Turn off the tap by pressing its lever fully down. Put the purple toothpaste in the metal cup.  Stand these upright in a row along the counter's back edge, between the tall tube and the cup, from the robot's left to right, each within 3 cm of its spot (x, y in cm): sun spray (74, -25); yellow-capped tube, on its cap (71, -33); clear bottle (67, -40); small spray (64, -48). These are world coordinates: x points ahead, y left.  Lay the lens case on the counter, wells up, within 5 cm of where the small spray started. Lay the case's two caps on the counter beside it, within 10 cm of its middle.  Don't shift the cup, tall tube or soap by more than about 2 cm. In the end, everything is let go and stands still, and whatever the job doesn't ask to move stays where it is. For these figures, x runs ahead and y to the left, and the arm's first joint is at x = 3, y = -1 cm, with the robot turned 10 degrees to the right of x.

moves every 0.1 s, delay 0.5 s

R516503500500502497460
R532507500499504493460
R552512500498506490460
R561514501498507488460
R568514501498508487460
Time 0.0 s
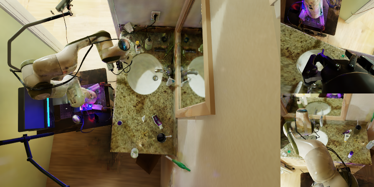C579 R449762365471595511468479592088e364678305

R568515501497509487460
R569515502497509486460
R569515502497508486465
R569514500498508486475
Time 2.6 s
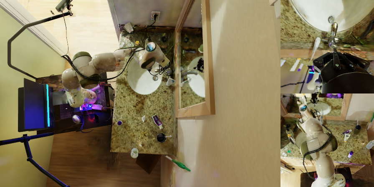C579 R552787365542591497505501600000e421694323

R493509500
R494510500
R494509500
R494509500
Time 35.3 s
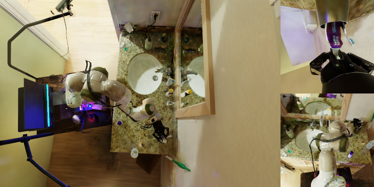C579 R545779212540509409591488539027e432701305

R500507500
R500507501
R500508502
R499508501
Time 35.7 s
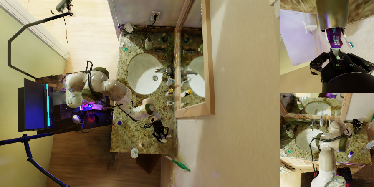C579 R545782213540509409591488539027e433702305

R499507501
R500507502
R500508502
R500508501e501502493
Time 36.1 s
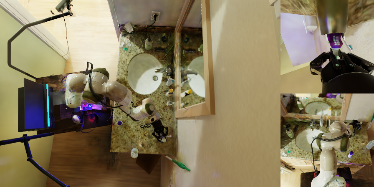C579 R545785214540509409591488539027e434703303

R500507501e501501492
R499507500
R499507501
R500508502
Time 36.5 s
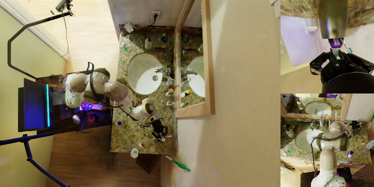C579 R544788214540509409591488539027e434704303

R500508501
R500507501
R500504501
Re499500495
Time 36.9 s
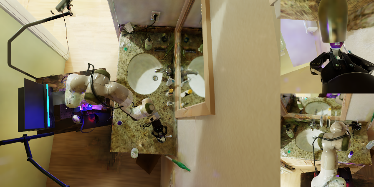C579 R544791215540509409591488539027e435705302

Re499499494
hold
hold
hold
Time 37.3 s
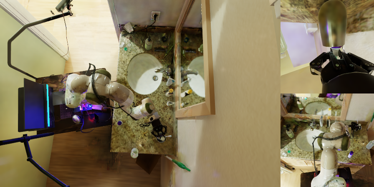C579 R544793215540509409591488539027e436706302

hold
hold
R500501500501500500514
R500501500501500500513
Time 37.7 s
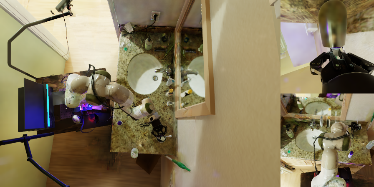C579 R544793215540508409591488539027e436706301

R500500500500500500513
R500499500500500500505
R499499502
R499498504
R494492513e491490498
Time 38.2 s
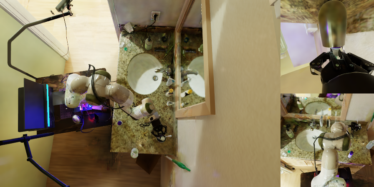C579 R544794215540509409591488539034e436706301

R491487521e486485501
R483482530
R480481534501500501500
R465487532508502503500
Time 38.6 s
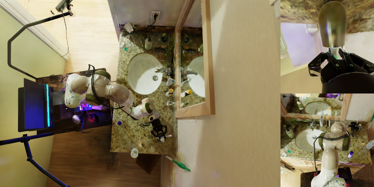C579 R544793216540509409591488539040e434704301

R454492526514504505500
R441498518521504507500
R436502517524504508500
R432505517525505509500
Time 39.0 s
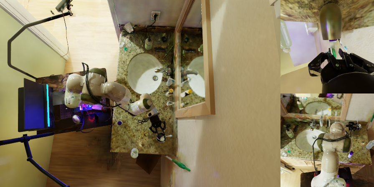C579 R539787227540510409591488539040e426697302

R433504518525505509500
R435504519525505509500
R434503518525505509500
R434504519525505509500
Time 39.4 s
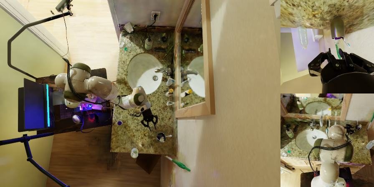C579 R516786237533538414595487530040e406685303

R434504521526505508500
R439503519524505508500
R443502518522504508500
R458502514517503506500
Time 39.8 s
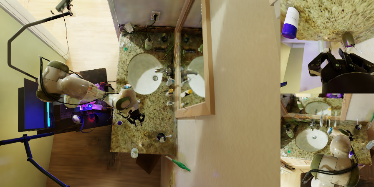C579 R488787244519570431598491518040e378678302

R469501510513502504500
R486501505507501502500
R497501503
R502501500e503498504
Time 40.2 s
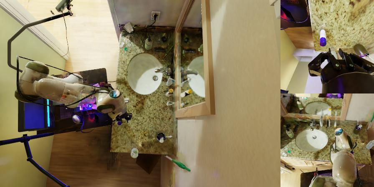C579 R462789252505591458600498508040e354680301

Re503498504
hold
hold
hold
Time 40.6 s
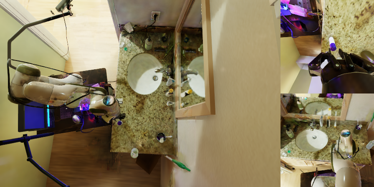C579 R454789255502595469600501507040e344683300

hold
hold
R500510497500500500518
R500521494500500500518
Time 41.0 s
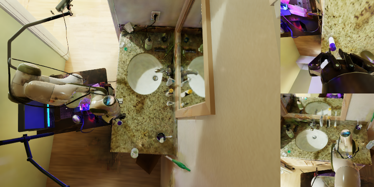C579 R454789255501595469600501507040e346683300

R500529491499500499515
R500529490499500499505
R500526491
R501524491
R501519493
R500514494
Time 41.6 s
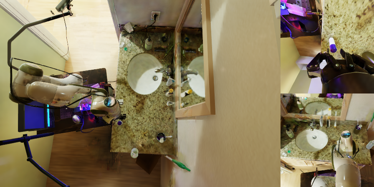C579 R454796253501595470600501507058e350681300

R500512495
R500513496
R500508498
R500502499
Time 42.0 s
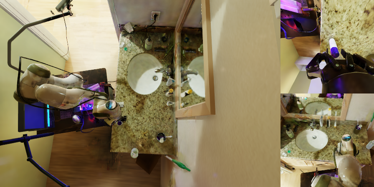C579 R454806249501595469600501506058e360679299

R500498499
hold
hold
hold
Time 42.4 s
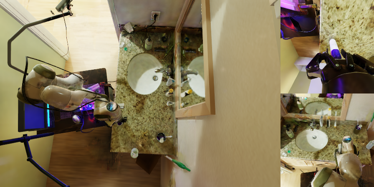C579 R454811248501595469600501507058e365678298

R499500500500500500460
R499501500500500500460
R500501500500500500460
R500501500500500500460
R501500500500500500464
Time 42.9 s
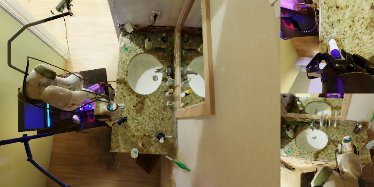C579 R455811248502595469600500507058e365678298

R501500500500500500465
R505486500500498500465
R509471500500497500490
R532472500500488500490
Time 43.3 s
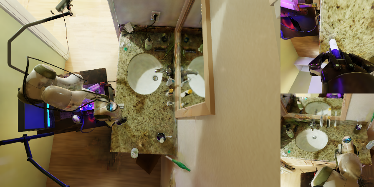C579 R454811248502595469600500507035e365678298

R552486501500480501490
R569500500501477501490
R571498498501476501490
R569493497501475500490
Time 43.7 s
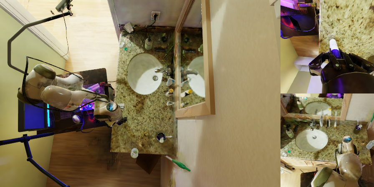C579 R457806247503595469600500509035e367678298

R567495498500475500490
R570497499500475500490
R571497500501475501490
R570495499501475501490
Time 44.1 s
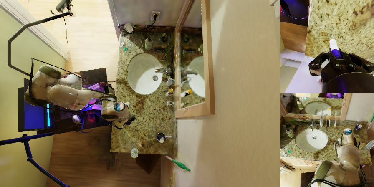C579 R482801248513595471591501542035e379679297

R569495500501475500490
R569496499501475500490
R570496499502475501490
R565498500502477501490
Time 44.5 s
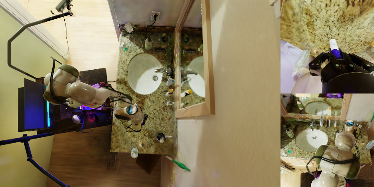C579 R510799247522595477569501573035e401683300

R558500501502480500490
R539512501501486500490
R526520501501491500490
R511527501500496500490
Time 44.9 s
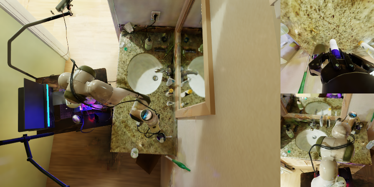C579 R535798247528595485541502591035e418691301

R506525501
R502514502
R502503502
R501497501
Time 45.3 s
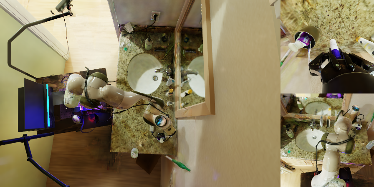C579 R556802247530595494515501599035e432703295

R500498501
hold
hold
hold
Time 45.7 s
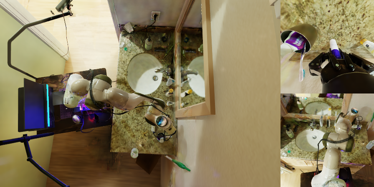C579 R558809247530595494515501599035e436707294

hold
hold
R500502500
R500505500
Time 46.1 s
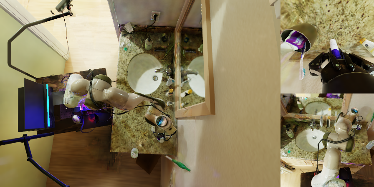C579 R558809247530595495515501599035e436707294

R500507500
R500508500
R500507500
R500507500
R500500500
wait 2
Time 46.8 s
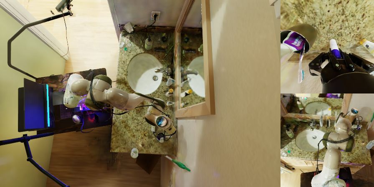C579 R558811247530595495515501599035e436708294

hold
R500500500500500500540
R500499500500500500540
R500499500500500500540
R499499500500500500540
R497491500500500500534
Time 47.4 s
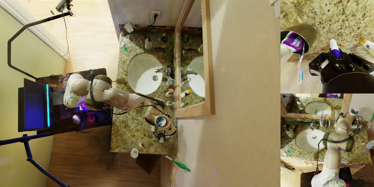C579 R558811247531595495515501599035e436708294

R495482501500500500525
R492466502500500500516
R490458502500500500507
R484457498500501500500
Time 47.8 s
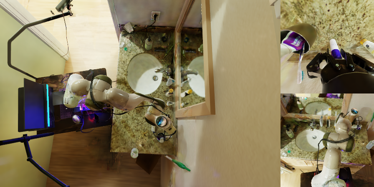C579 R558811247531595495514500599063e435707294

R481460495
R466476481499505499500
R455488470499509498500
R444499460498510497500
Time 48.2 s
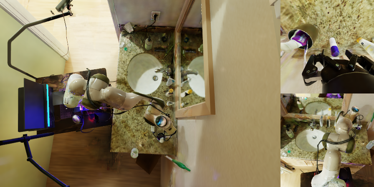C579 R556798248531595495514500599088e431702294

R445498461498510497500
R445498461499510497500
R445498461499510497500
R445498460499510497500
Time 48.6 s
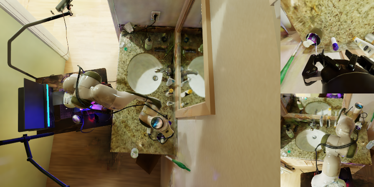C579 R543786240532595492522501598088e420693295

R446498461498510497500
R446498461498510497500
R446498461498510497500
R449498463499509497500
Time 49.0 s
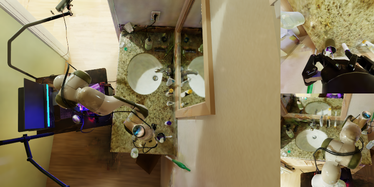C579 R519785223534593486537501593088e406685294

R453498465499508497500
R465499474499506498500
R474499481499505499500
R489500492
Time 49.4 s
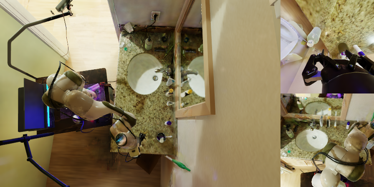C579 R496784206535591478551501586088e395682293

R496500497
hold
hold
hold
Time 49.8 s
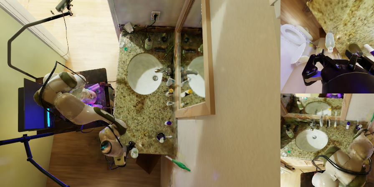C579 R480784194535590474559501581088e389680292

hold
R505514495
R511528491
R516538488
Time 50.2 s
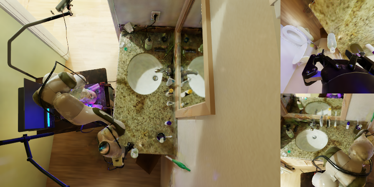C579 R479784193534590474560501580088e389680291

R518536488
R512523492
R507516493
R507512495
R507514495
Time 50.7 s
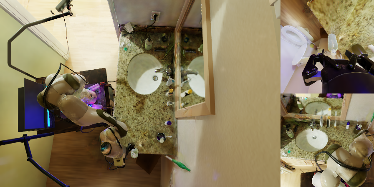C579 R482794191534590473560501580088e396683289

R505509496
R502502498
R501497500
hold
